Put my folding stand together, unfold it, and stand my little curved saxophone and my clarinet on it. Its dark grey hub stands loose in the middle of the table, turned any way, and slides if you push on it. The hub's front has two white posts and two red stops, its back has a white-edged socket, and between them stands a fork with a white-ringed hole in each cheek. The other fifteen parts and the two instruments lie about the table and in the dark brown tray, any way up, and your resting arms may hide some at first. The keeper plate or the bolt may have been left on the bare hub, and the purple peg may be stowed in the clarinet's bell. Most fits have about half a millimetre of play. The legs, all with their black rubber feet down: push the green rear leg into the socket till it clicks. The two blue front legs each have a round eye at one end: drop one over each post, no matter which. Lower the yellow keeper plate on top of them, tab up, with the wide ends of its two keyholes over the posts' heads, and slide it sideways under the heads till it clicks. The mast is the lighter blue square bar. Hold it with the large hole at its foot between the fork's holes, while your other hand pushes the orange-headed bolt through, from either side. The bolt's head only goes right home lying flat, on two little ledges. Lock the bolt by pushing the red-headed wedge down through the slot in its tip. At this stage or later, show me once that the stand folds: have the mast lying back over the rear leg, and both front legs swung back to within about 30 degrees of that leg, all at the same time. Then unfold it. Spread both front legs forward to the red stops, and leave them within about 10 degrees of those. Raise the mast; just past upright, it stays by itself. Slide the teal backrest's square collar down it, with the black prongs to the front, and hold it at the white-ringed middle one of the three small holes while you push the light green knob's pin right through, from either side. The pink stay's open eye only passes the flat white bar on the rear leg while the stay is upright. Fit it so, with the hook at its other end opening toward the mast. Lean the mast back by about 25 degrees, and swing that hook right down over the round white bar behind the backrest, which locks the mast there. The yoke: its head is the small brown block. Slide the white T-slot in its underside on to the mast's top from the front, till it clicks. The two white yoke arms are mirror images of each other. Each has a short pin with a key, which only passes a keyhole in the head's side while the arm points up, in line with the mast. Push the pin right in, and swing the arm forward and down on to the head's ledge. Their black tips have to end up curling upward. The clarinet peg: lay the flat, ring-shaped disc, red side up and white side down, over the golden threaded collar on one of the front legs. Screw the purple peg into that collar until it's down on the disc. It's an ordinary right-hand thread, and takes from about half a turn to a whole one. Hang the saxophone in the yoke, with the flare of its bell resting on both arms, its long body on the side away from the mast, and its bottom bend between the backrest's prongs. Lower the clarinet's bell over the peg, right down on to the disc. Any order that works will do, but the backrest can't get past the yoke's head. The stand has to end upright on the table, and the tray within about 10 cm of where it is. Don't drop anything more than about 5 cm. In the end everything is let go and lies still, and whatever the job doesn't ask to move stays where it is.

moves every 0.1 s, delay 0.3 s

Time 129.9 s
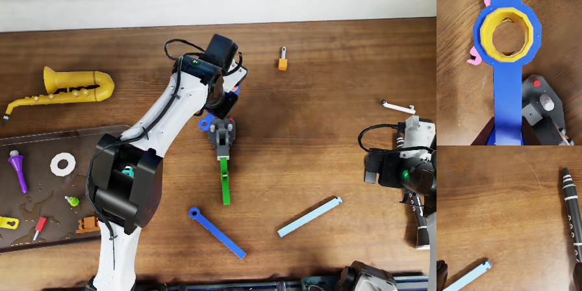C569 R588678307506587548599500488092 L502703352516596525581502442016

L537489473503519497490
L533490475503517497490
L535493473503519497490
L536496471503520498490
L531495475503517498490
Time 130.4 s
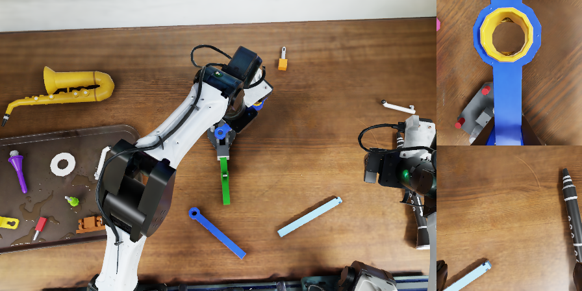C569 R588678307506587549599500488092 L515703344521595521566502425016

L532500473502519498490
L534505472501521498490
L526506477501517499490
L529513474500520499490
L531519474500522500490
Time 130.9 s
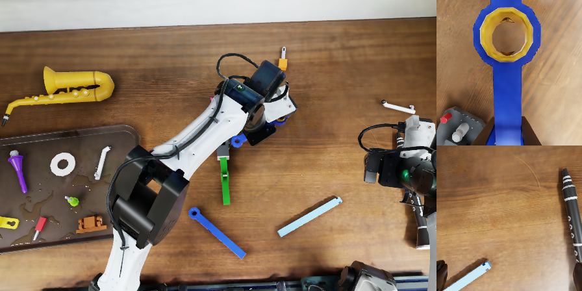C569 R588678307506587549599500488092 L526704336526595518549503413016

L532526472499525500490
L533527472499526500490
L525516480500520498490
L522511485501514497490
L521507489502510496490
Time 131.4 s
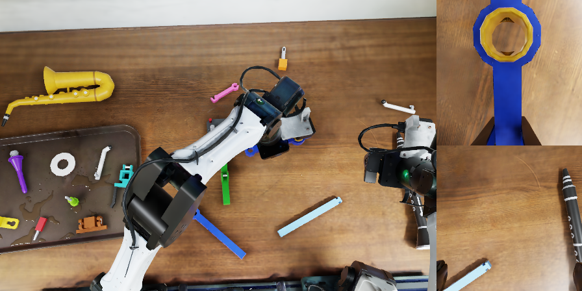C569 R588678307506587549599500488092 L536711328529595510526503403016

L519511487501508498490
L517514485500507499490
L514512486500506499490
L511510489500504498490
L507510490500503499490
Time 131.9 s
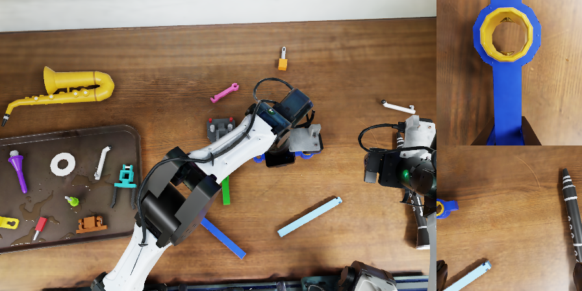C569 R588678307506587549599500488092 L542717325531595507512503401016

L504511489499503500490
L503514487498503501490
L503515488498503500490
L503514488498502500490
L502511487498502500490
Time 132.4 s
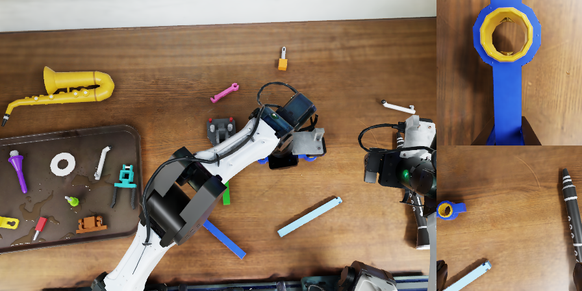C569 R588678307506587549599500488092 L544719325532594508510505401016

L503508487498502500490
L503506488
L503505488
L503505488
L503505488
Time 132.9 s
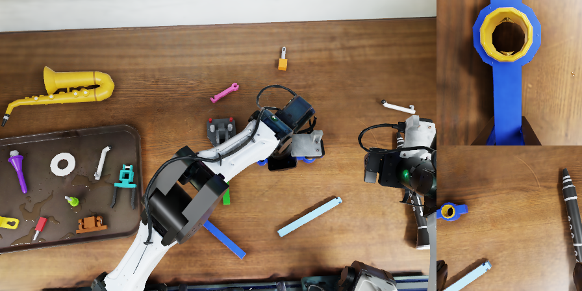C569 R588678307506587549599500488092 L544722325532594508509505401016

L503504489
L501503490
L501503490
L500503491
L500503492
L499503494
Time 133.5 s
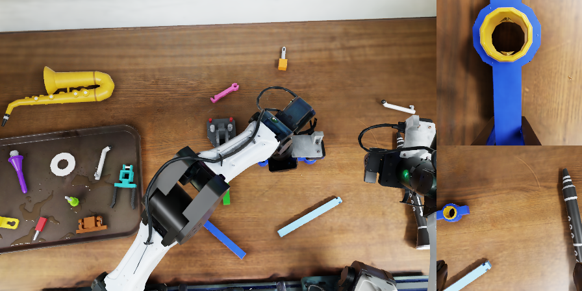C569 R588678307506587549599500488092 L545722324533594507509505400016

L499503495
L499503495
L499503496
L499503496
L499503497
L499503497
L499503498
L499503498
L499502499
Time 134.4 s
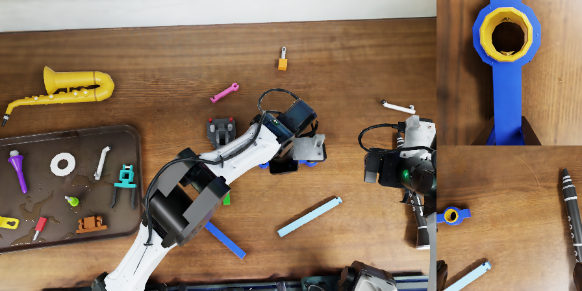C569 R588678307506587549599500488092 L545722323533594507508504400016

L499502499
L499502499
L499502499
L499502499
L499502499
L499502499
L499502499
L499502499
L499502499499500501516
L499502499499500501516
L500501501500500500512
L500501504
L499501504
L499501503
L498501503
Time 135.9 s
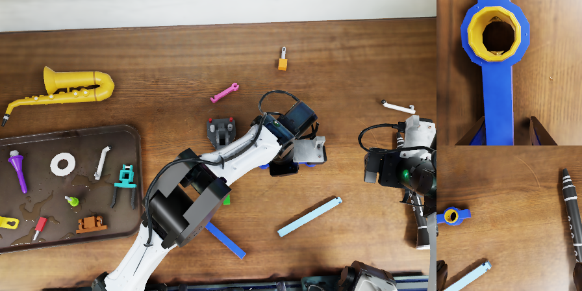C569 R588678307506587549599500488092 L545723321533594505507503400031

L499501503
L498501503
L499501503
L499501503
L499501503
L499501503
L499501503
L499501503
L499501502
L499501502
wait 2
R496499499499493500500 L495489501
R493498498498486499500 L489478501
R489498499498478497460 L485468501501497499500
R485497502498473497460 L481458502502494498500
R482496505499471497469 L475451505505487495500
R480498507499470497487 L472445508507480493500
R477500507499470497494 L469442510509476491500
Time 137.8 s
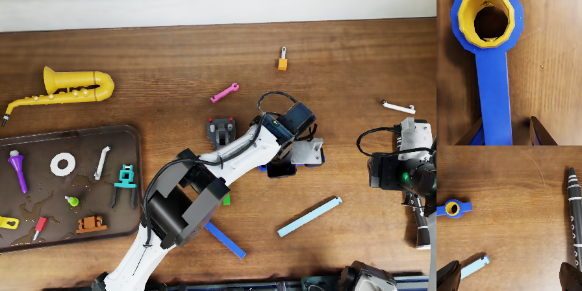C569 R586679306503588547600498498063 L542723319530595502507500400031

R476502508499470498500 L466445510509475491500
R480500507500476499500 L473454510508480493500
R480501507500477499500 L472459509507480493500
R479502508500477498500 L468460507508480493500
R480502508500478499500 L468460507508481493500
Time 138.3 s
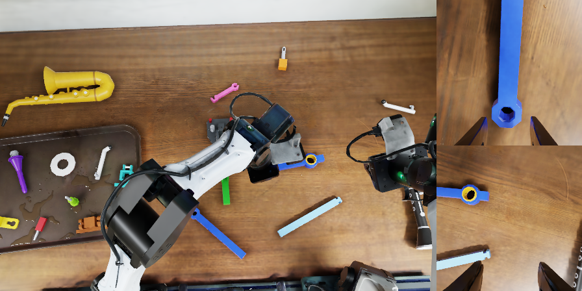C569 R581681308492590543596495529041 L529714316529595509528501404031

R480504509500479499500 L467458509509481493500
R479504510500478499500 L465460508509481493500
R479504511500479499500 L463463506508481493500
R480505512501479499500 L462462506508481493500
R480505512502479499500 L461463505508481493500
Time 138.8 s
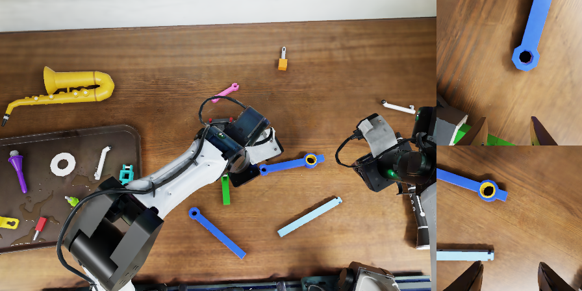C569 R576684309484592537587495550041 L516709314528595517547502412031

R479506512501478499500 L460464504508482494500
R478507511500478499500 L458466503508482494500
R478508512500478499500 L457468501508482495500
R478507512501479500500 L457470500508482495500
R479508512501479500500 L457470500508482496500
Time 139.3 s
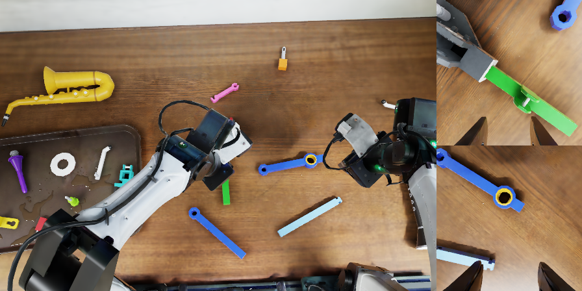C569 R570689312479593530573495568041 L500702313526593525565502424031

R478509511501478500500 L456470500507482496500
R478509511501478500500 L456471499507483496500
R478510511501478500500 L456472499508483496500
R479510511501478500500 L457472498508484496500
R479510510500479500500 L458473498508484496500
